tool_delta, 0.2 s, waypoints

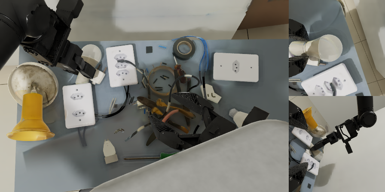R 38 715 174, -77 26 58, 64 33 70, 76. L -167 885 304, 22 98 -2, 92 -21 -33, 31. Camera 908, 0 96 26, 100 0 0

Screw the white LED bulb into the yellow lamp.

R500500500500500500501 L503499500500500500469
